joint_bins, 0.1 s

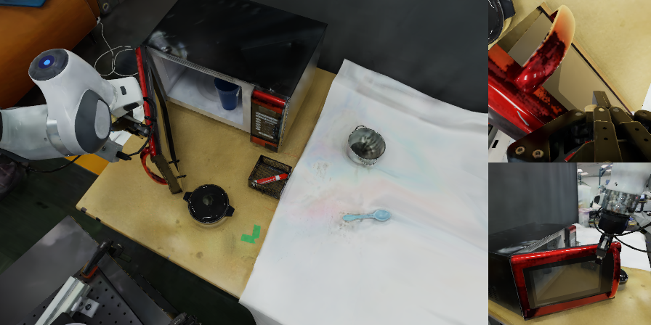R joints 36 14 -7 -142 -14 169 28, 464 262 238, 24 4 -97, -24 97 -2, 0. Camera 297 -242 955, 35 29 -89, 64 -77 0

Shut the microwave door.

124 129 129 130 130 128 124 0
